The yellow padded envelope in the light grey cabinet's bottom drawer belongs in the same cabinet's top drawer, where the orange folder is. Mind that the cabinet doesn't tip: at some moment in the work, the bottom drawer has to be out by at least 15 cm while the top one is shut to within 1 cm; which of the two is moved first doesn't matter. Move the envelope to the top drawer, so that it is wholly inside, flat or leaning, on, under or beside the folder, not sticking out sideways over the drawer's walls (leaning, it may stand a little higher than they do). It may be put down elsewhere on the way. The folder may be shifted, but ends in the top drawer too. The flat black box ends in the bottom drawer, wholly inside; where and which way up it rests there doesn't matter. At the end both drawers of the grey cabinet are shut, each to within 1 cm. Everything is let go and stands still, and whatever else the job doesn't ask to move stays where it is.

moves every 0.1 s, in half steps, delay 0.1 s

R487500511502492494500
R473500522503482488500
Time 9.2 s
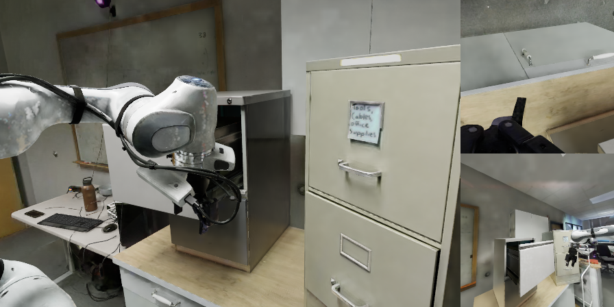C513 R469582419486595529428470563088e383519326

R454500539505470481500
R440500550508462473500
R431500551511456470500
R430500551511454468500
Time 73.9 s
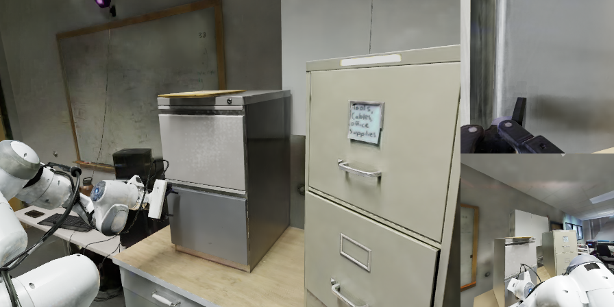C513 R437619542556546569477589460088e358548416

R519478404487514501500
R540476411488516497500
R557480416487518494500
R576478415486524492500e435564465
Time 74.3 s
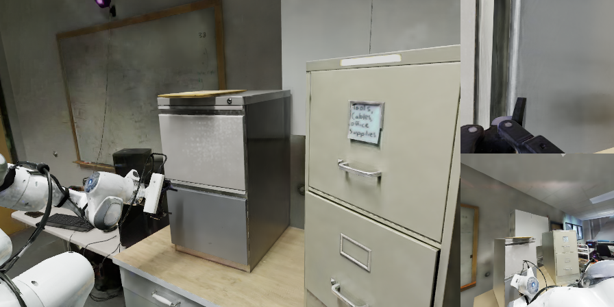C513 R439613533559550564475586456088e348550407

R562486428490520493500e449554473
R562482428490520493500
R562480426488520492500
R572474421485522494500
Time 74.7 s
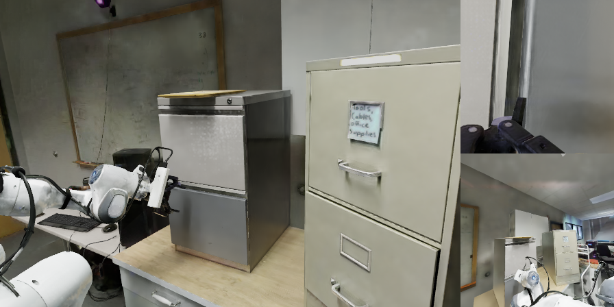C513 R449609527565551555474584453088e342556405

R557480431489518495500
R568468421489520495500
R581458413488522497500
R593436406490520497500e510466488
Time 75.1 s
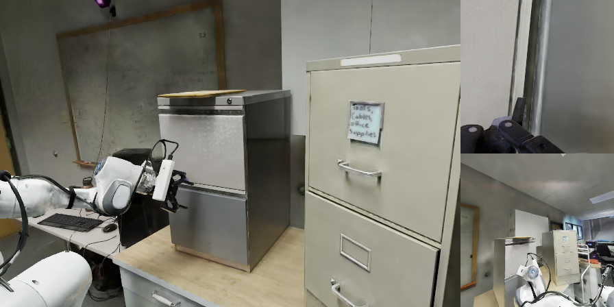C513 R459603520572552546474582449088e340561405

R597420407496514499500
R588410415503504505500
R577408424509494511500
R564402437517480515500
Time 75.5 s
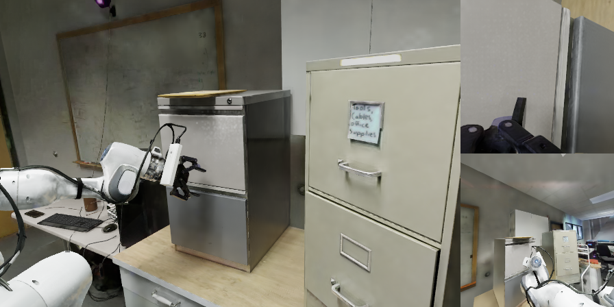C513 R473586511579547540476583450088e342557404

R553402446522470519500
R542410454525462524500
R535424458525458528500
R533442472522458531500
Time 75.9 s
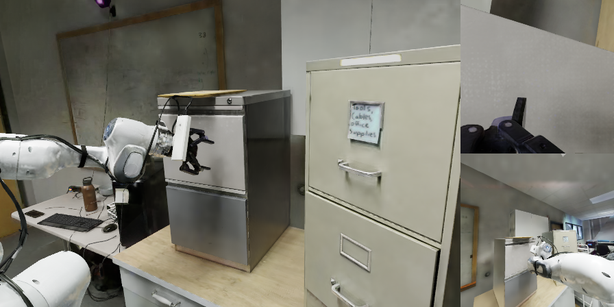C513 R482557504576538553484590459088e352537396

R535466485518460532500
R532482511509470527500
R525474536505478520500
R512474547501486513500e554478501
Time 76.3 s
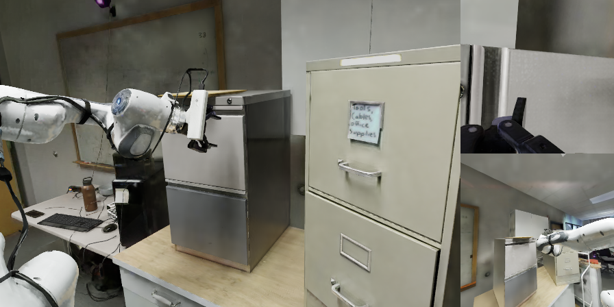C513 R489539498564537568481592467088e369517378

R502470544497490510500e528490512
R497498532495494509500
R498524520495496511500
R499542512495496511500
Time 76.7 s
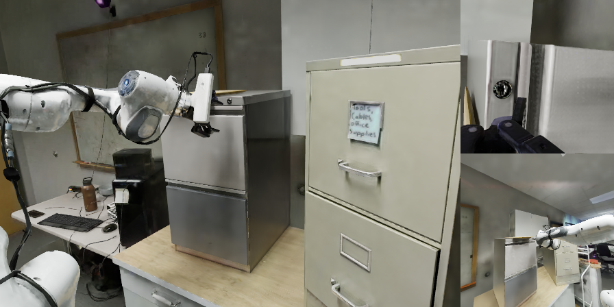C513 R490529503561537571483593467088e373515379

R497550510495498511500
R495552509497498510500
R497552510497498510500
R498548508498498508500
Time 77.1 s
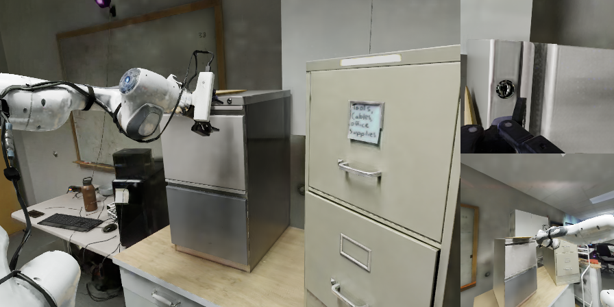C513 R490529504560538571482592466088e373515379

R498540506498498508500
R499524504
R499510502
hold
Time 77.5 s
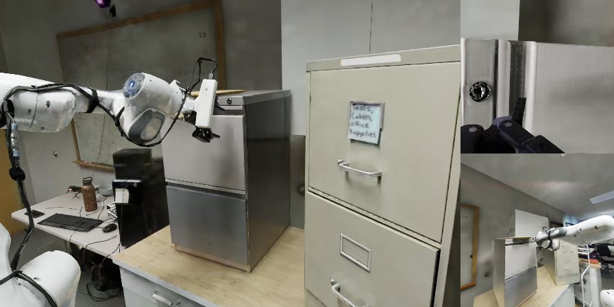C513 R490535504558541570478591464088e375514379

R496496501
R496494499
R499494498
R501494496
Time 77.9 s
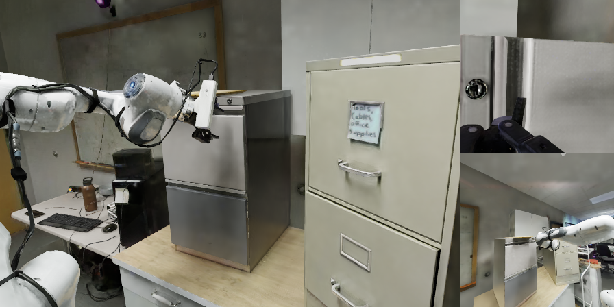C513 R489535505557542571478591464088e376514379

R504494495
R504496495
R501496496
hold
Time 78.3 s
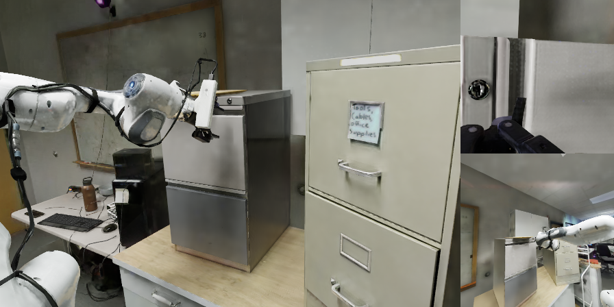C513 R490535505557541571478591465088e376514379

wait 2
R511504513499502498500
R522508525499502496500
R524508525
R526508534
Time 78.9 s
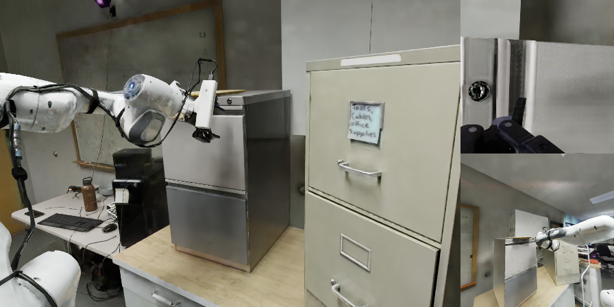C513 R490535505559540570479591465088e376514380

R526502541
R525498542
R521496537
R519496535
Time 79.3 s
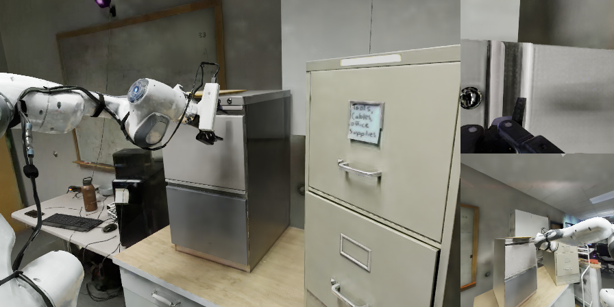C513 R493537508560540570480591464088e378514383

R518496532
R517496534
R517498534
R517498534
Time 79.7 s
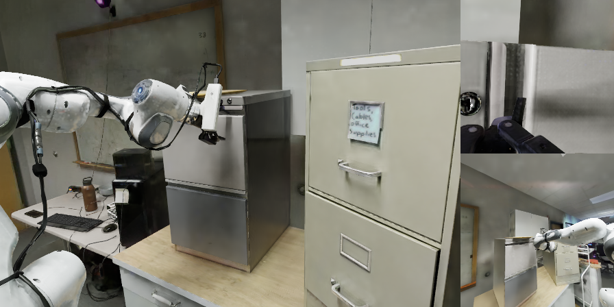C513 R494538510560540570480591465088e381514385

R515496529
R512494524
R509494519
R505494518
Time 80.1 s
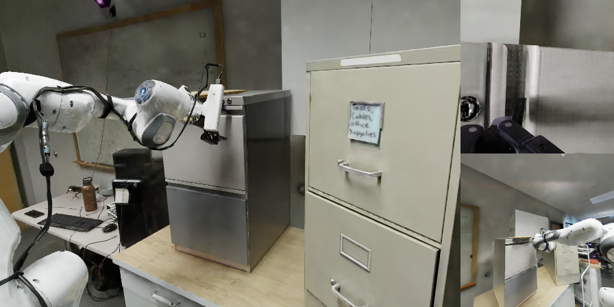C513 R496538512560540570480591465088e382514386

R505496518
R505496518
R504496514
R504494509
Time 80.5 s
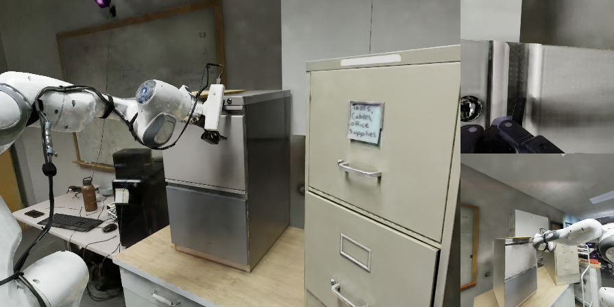C513 R496538513559540570480591465087e383514387

R502492507
R501490504
R501488504
R499488502
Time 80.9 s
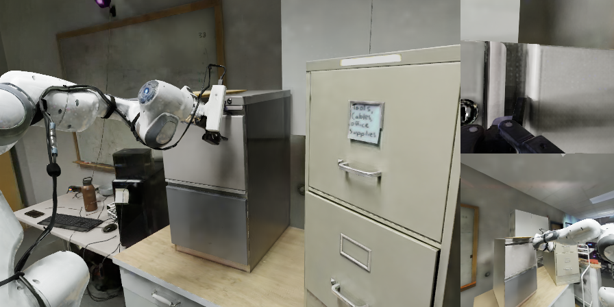C513 R496539514559541570479591465087e385513387

R499488502
R499488502
R499488502
R498500499
R498510499
R498522499
R498534499498502499500
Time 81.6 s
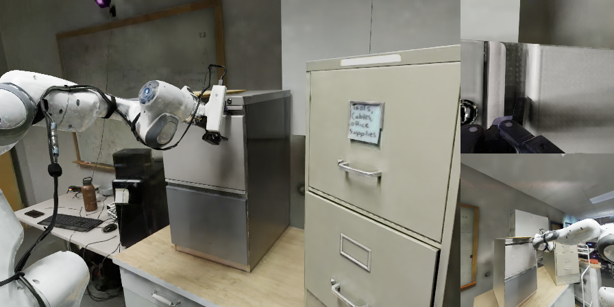C513 R496539515559540570479591465087e385513387

R497546495
R498556493
R497562489493500502500
R497570487493500504500
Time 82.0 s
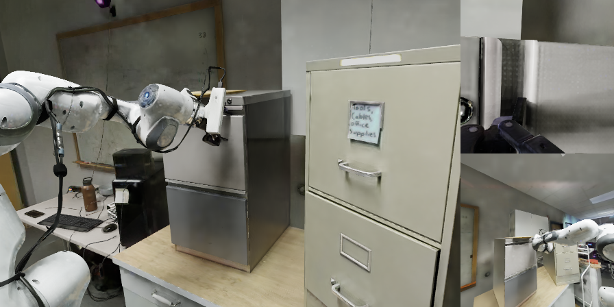C513 R496540516559539571480592467087e387513387

R495578482490500506500
R493588479488500505500
R491592474488500505500
R486596467486500506500
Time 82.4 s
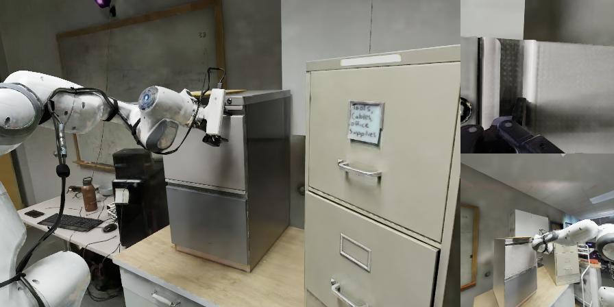C513 R497540516560537571480593468088e388513387

R482600460486500506500
R478602452484500506500
R471602442484500506500
R467604433483500508500
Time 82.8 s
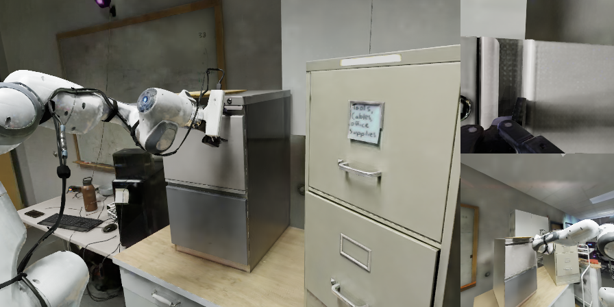C513 R496540515560536572481593469088e388512385

R462604423483500508500
R457604417483500508500
R452602405481500507500
R448604398481502507500
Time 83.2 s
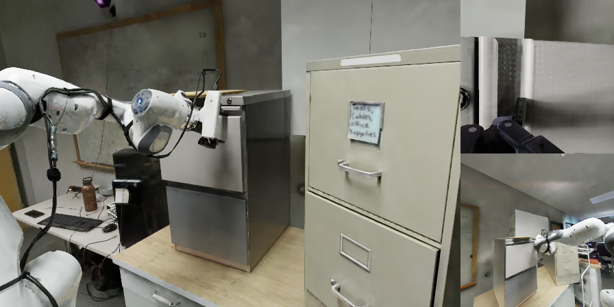C513 R493540510559535573481593470088e386511380

R455604410481502507500
R449604400481502507500
R442604390481502507500
R449604402481502509500
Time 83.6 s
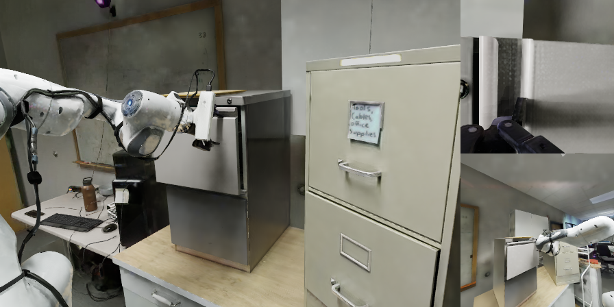C513 R489540503560535572482594470088e382511374

R445604393481502509500
R455604410481500509500e435520442
R447604400482498512500
R440604389482498512500
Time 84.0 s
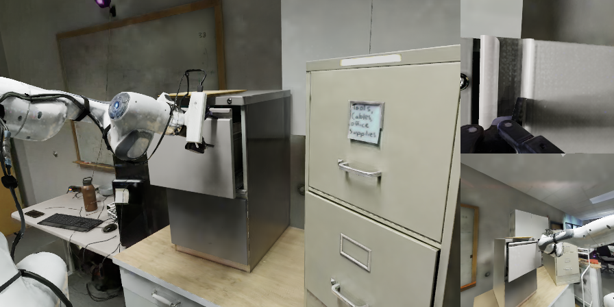C513 R485540496561534571483594470088e375513369

R448604404482498514500
R443604394484498514500
R452604412484498514500
R445604401485498515500e412554436
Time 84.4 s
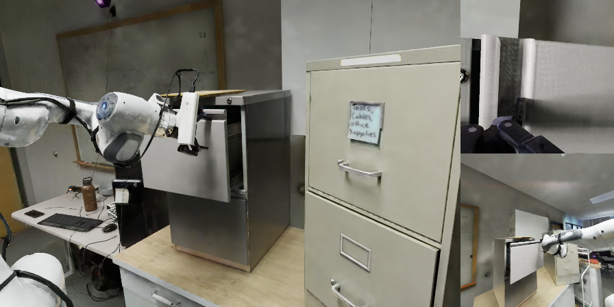C513 R480540488561535571483594469088e368516363

R439604391485498515500e397570431
R446604404484498514500
R443604394484498512500
R452604414486498513500
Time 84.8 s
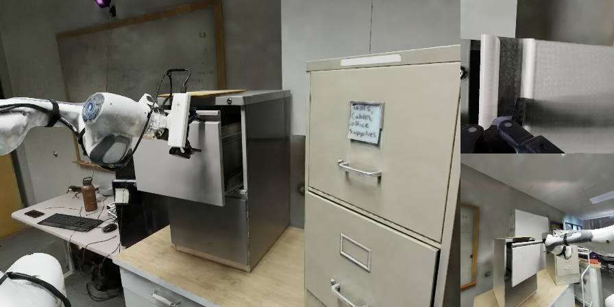C513 R476540480562535570483593468088e359521358

R447604406487496515500
R440604396489496518500e402604435
R447604408489496518500e411596448
R441604398489496518500
